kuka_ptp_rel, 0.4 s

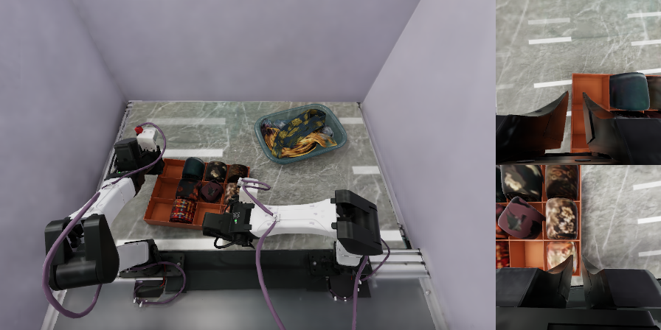R joints 81 103 73 -56 47 86, 148 14 101, 73 -7 -68, -11 -99 -3, 15. L joints 7 73 35 0 11 6, 340 322 101, 78 -9 -62, -9 -100 3, 25. Camera -119 10 858, 51 -2 -86, -1 -100 2

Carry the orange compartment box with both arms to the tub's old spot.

R: PTP_REL {A1 1.25, A2 2.74, A3 2.78, A4 -2.38, A5 -0.09, A6 2.02}
R: GRIP(15.2)
L: PTP_REL {A1 1.45, A2 -0.45, A3 -1.09, A4 0.76, A5 0.95, A6 1.13}
L: GRIP(23.8)
